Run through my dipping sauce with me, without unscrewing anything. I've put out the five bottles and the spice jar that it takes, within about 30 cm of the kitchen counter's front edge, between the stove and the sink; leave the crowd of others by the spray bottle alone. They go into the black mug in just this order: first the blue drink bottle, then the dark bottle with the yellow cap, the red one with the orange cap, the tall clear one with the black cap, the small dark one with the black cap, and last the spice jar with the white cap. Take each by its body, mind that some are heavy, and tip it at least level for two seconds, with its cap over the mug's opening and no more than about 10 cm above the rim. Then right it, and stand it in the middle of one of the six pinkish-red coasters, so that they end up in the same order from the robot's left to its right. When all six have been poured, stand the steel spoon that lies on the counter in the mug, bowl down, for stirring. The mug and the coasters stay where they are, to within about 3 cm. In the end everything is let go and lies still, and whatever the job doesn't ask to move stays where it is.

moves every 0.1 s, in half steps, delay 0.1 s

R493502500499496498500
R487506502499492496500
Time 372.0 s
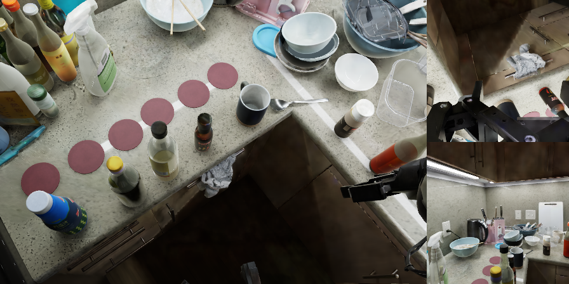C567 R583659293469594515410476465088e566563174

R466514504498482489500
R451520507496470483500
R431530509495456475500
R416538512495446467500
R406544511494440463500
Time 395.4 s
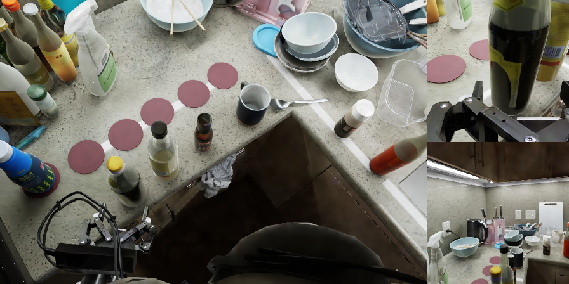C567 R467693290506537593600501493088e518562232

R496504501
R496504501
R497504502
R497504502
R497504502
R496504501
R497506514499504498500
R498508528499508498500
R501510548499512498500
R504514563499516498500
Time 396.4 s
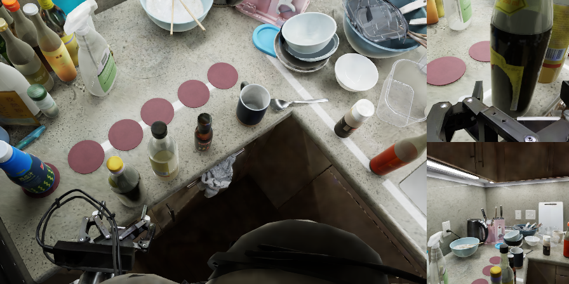C567 R466693292508537593600500491088e518562233

R506514566499516498500
R507514560497516499500
R506512547498512501500
R504512534498508501500
R502510521498504501460
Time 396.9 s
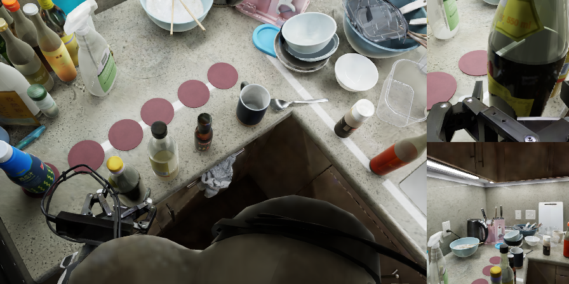C567 R468693302516537591598500482088e517564238

R499510513499502498460
R498508508499500498460
R497508507500500500460
R501508504500500500460
R501508504500500500460
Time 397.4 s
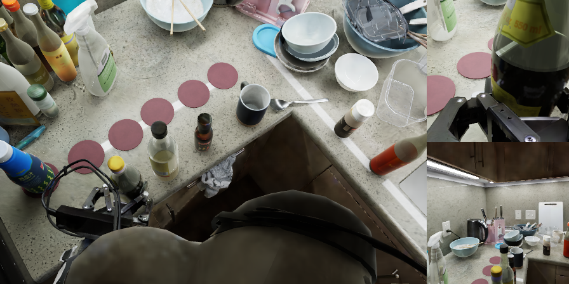C567 R468693304518537591598500481068e517565239

R503498501500502500460
R502486496
R505466494500508500490
R508446490500510500490
R508430487500510500490
R505414489503508501490
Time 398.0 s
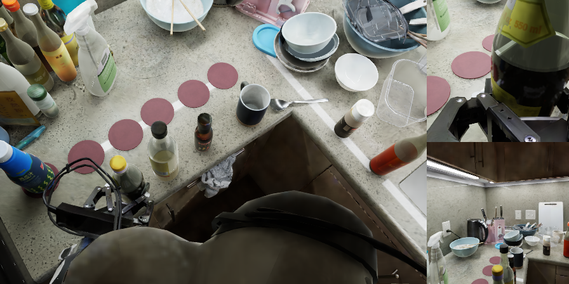C567 R469693304521539590597499477068e517565239

R500410493504504502490
R497414495507502503490
R496428498507500503490
R496442498507498503490
R497450499507496503490
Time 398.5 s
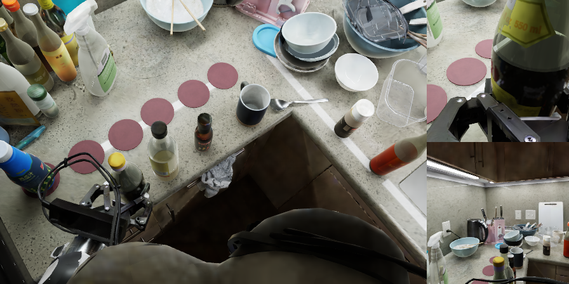C567 R470687302527540588596498471068e520562235

R497454499507496503490
R497454499507496503490
R497454499507496503490
R496456498507496503490
R496462498505496504490
R497472499
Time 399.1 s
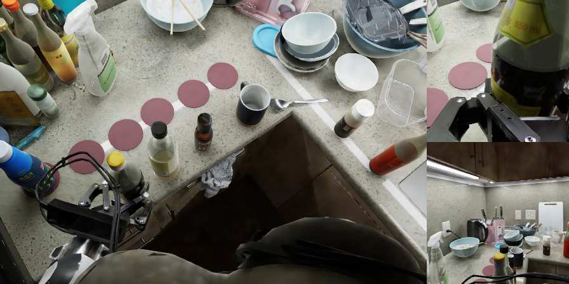C567 R470684302526538589596499472068e522560233

R499484503
R502496503
R501504504
R499510503
R498508504
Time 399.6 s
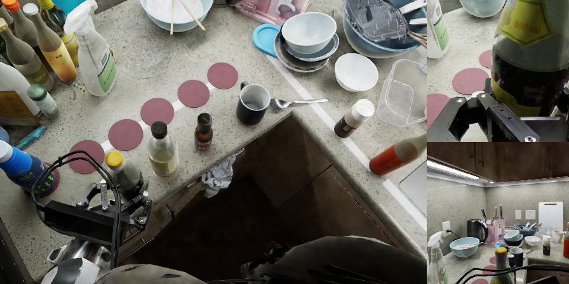C567 R470680302524537589596501473068e524558230

R498508504
R497508502
R497506502
R496506501
R496506501
R494504502
R494502502
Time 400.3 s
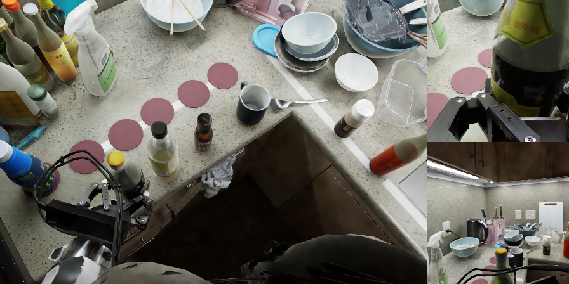C567 R471681302525538589596500473068e524559230

R494500502
R497500502
hold
hold
hold
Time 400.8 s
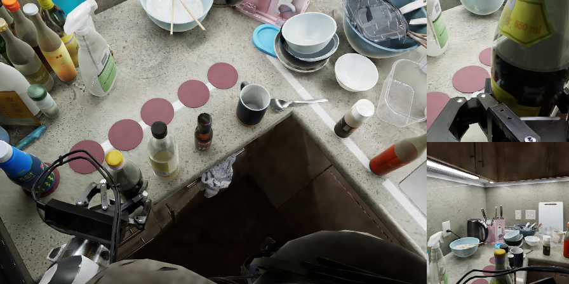C567 R470681302525538589596500473068e524559231

hold
R508496494500504500490
R517496489
R541492472496514501490
R566488458494520502490
R604478451489528502490
R635464449489534502490
R659454464488538503490
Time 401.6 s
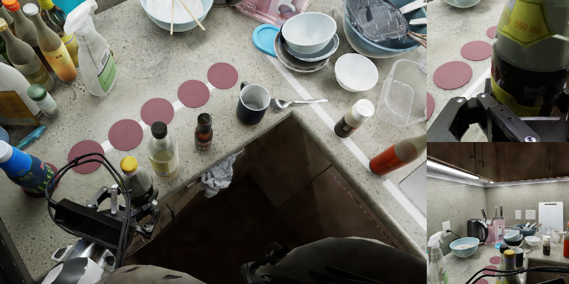C567 R478683297535543583592499461068e526558228

R672450479489540505490
R674446507488542508490
R673444527487546509490
R657440538485546510490
R639436543483546511490
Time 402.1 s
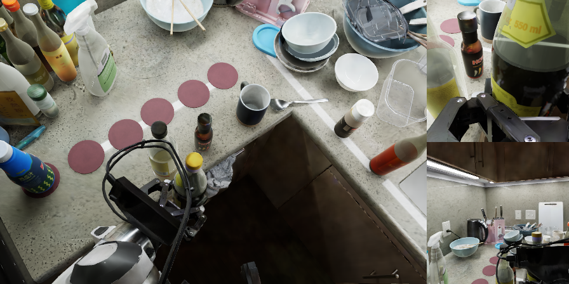C567 R507676296556549566577497437068e540553218

R610432544483546514490
R590430543480546516490
R560434546476544519490
R541436549475540520490
R518440555470540523490
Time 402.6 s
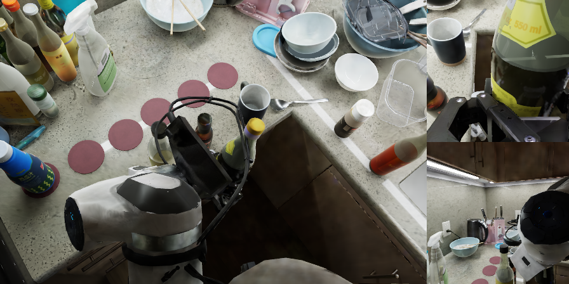C567 R525666305568562540555493417068e549552213

R505446560465540526490
R492454566460540530490
R483464575457540532490
R478474578454538536490
R476480582453536537490
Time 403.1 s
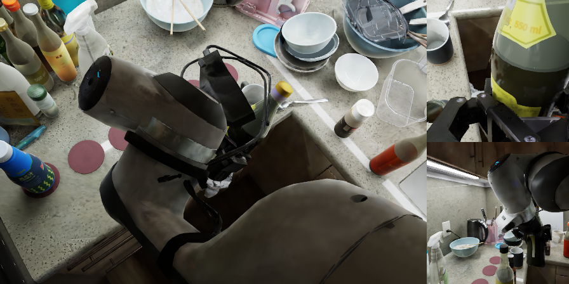C567 R526656313559580508535483408068e549552219

R474486583454536539490
R473490584453536542490
R468500587454534543490
R466508589454534543490
R460520590456534545490
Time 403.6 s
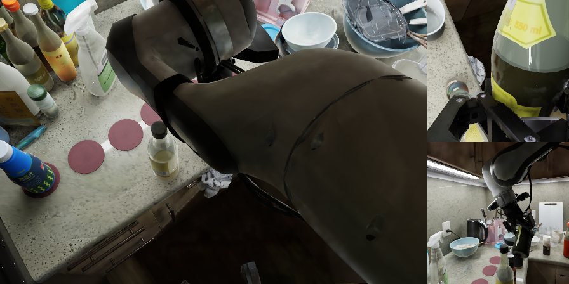C567 R522654324533590473522465409068e543556237

R457528590456534545490
R452534589457534547490
R451538587457534547490
R448538584458534548490
R450536583459534550490
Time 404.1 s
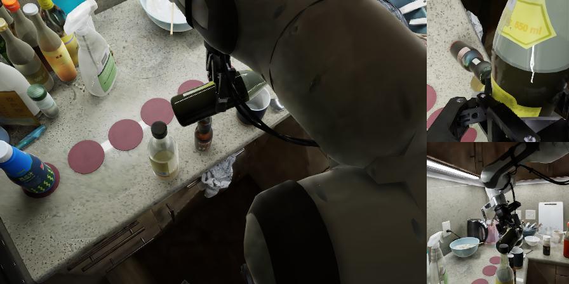C567 R513658336498584446516447417068e540569261

R454532578459532547490
R459528571463530545490
R467520561468524539490
R473514552472522534490
R481504542478518525490
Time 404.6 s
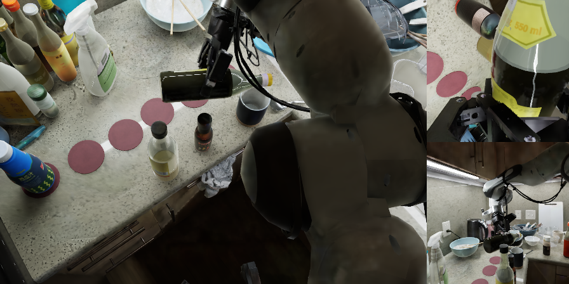C567 R505665346467567433520436426068e543587280

R485498532482516517490
R493492522487512509490
R496488515489510505490
R498486511491510504490
R498486508491510504490
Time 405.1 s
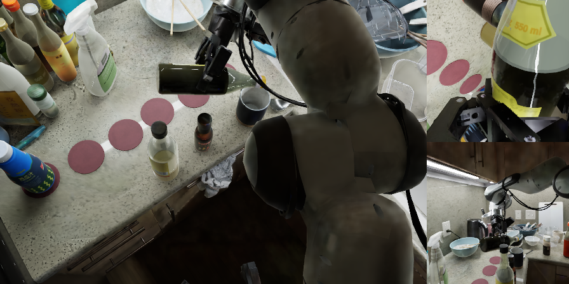C567 R503667350460560431522434429068e546597286

R502490506491510504490
R503494505492508503490
R505498504494506502490
hold
hold
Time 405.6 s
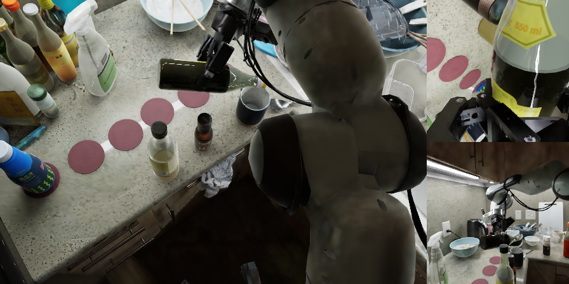C567 R504665351456557431520431430068e547598287

R493500497
R493500497
hold
hold
hold
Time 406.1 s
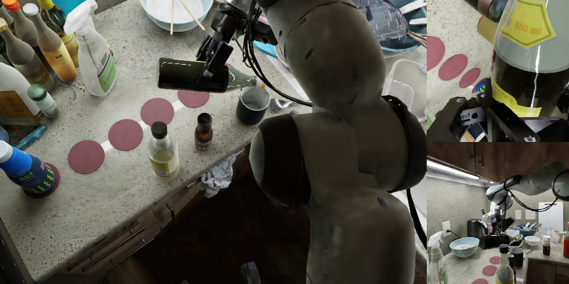C567 R503665351455556431521431431068e548599287

hold
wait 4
R504500499
hold
hold
hold
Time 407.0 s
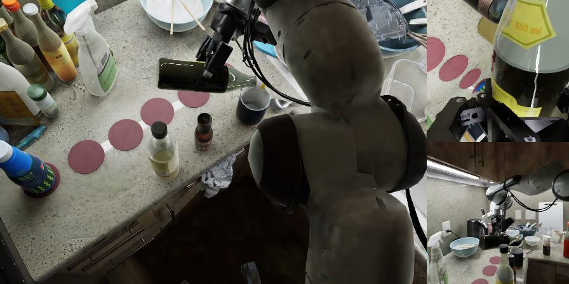C567 R503665351456557431520431431068e547599287

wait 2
R497500499499502498490
R494500499497504495490
R484502501493512486490
R475504503487518477490
R461504500480524468490
R450506498476530461490
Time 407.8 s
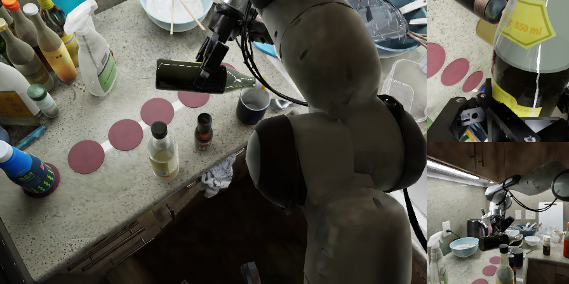C567 R502666351457557430512427433068e546599287

R442508493471536457490
R438510491467538455490
R438512487464540454490
R440516483461540454490
R440520480460540455490
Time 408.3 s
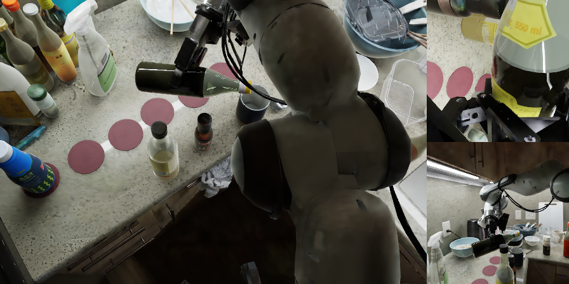C567 R491665348458555428477417450068e541599286

R441524477458540453490
R440524476457540454490
R437524475457538454490
R433524473456538453490
R430524473456538453490
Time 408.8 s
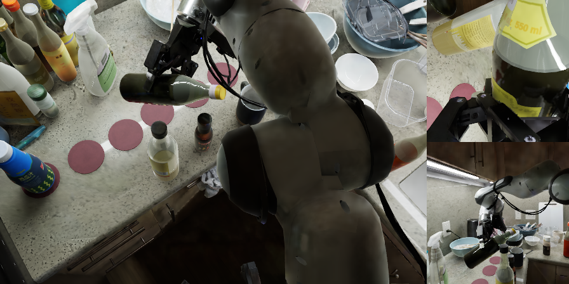C567 R480667342457549424444420480068e537600286

R423526473457538452490
R416528470457538452490
R407532467456538450490
R401536461456538450490
R395540456456538450490
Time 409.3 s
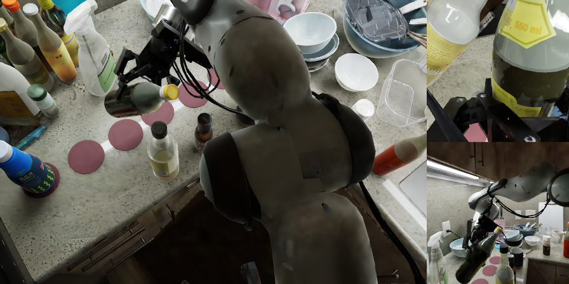C567 R466670336454543422421440514068e531601285

R391544451458538449490
R391548446458538449490
R391548444458538449490
R402546446461538454490
R413544451465536459490
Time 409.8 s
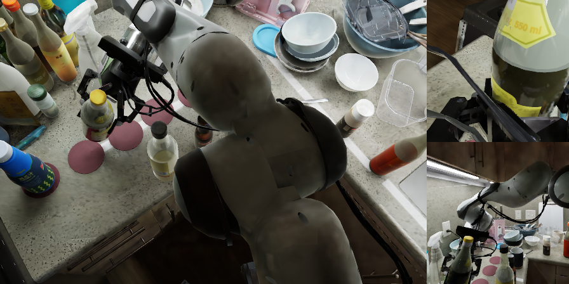C567 R445677327450539423414473543068e522601281

R431538460471532464490
R446530467475528471490
R465528478481526479490
R478530486487524487490
R491534494490522492490
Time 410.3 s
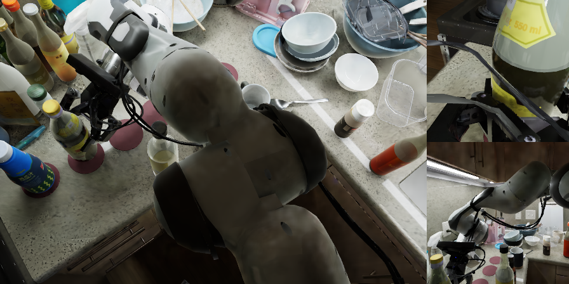C567 R432685321445538426419496558068e517601279

R499540496492522496490
R499536496495518496490
R500530493496516498490
R499516491497510499490
R497506492498508501490
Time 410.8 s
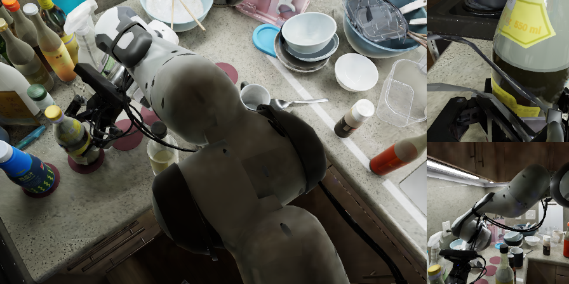C567 R432692321439538430425500566068e517601278

R499506491
R499506491
R499506491
R499506491
R499506491
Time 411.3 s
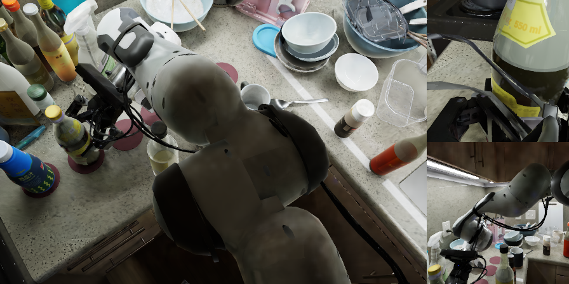C567 R432692321437537432426500568068e517600278

R499506491
R497506492
R498506494
R498506494
R498504494
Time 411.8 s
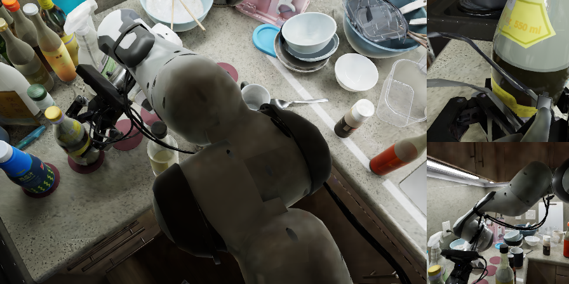C567 R432692321436538433427499569068e517598277

R498504494
R499506496
R499506496
R501506497
R502506499
R502506499
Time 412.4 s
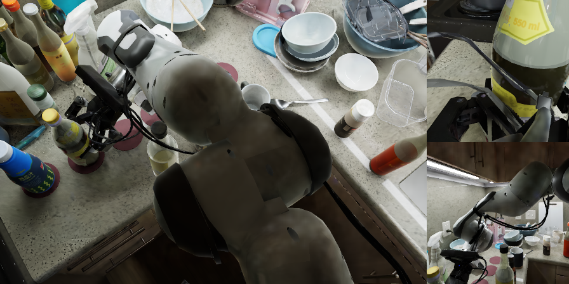C567 R431692320436537432427499568068e517598278

R503506501
R503506501
R503506501
R504506502499498498520
R504504502499498498520
R510500508499500498520
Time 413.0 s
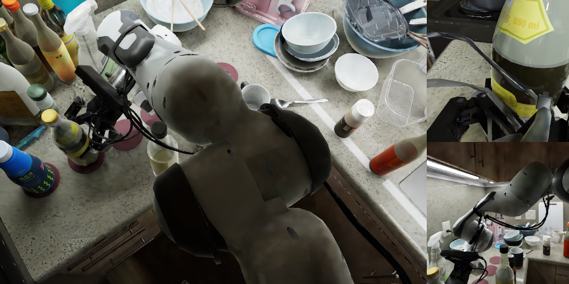C567 R431692320436537432427500568071e517598278

R514494517499502498514
R530474537500508500505
R544456554500512500500
R558438567500518500500
R567424570500522500500
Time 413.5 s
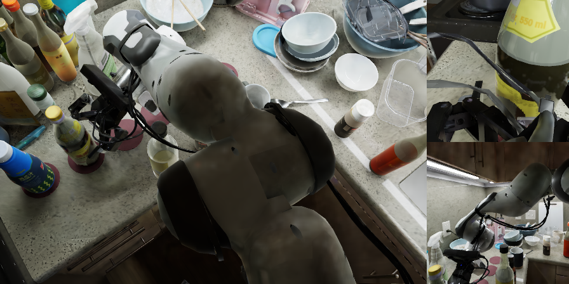C567 R434692322435536433428500570088e519598278

R576416569501524497500
R581414566501524497500
R601410566501528494500
R620408569500532493500
R641412561498534494500
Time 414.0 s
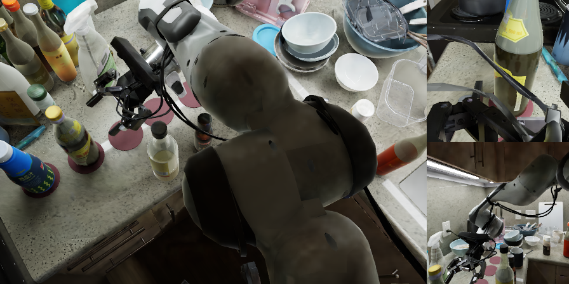C567 R448681334427537442437500578088e527590277

R653414553498536494500
R661424530498538494500
R666434512499540496500
R666446488499540496500
R667456471501538497500
